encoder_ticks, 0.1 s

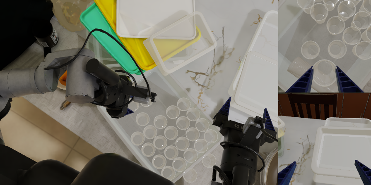R joints 9 -19 5 -134 -10 41 -81, 443 -220 165, 95 14 -28, 14 -99 -1, 103. L joints -34 51 -32 -126 65 80 103, 311 83 95, 12 -45 -88, -97 -26 0, 41. Camera 147 -19 1065, 21 10 -97, 44 -90 0
2155,1833,2106,525,1935,2514,1128,103,1658,2633,1684,619,2782,2961,3224,41

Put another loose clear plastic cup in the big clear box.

2155,1833,2106,525,1935,2514,1128,103,1651,2628,1678,623,2778,2964,3220,38
